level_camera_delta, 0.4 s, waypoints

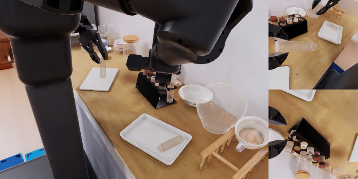R 118 434 730, 11 80 59, 19 -60 77, 37. L -149 407 920, 52 73 -45, -77 63 13, 28. Camera 580, 0 53 85, 100 0 0

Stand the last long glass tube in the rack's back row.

R494520412524575543501 L587455469539570462487
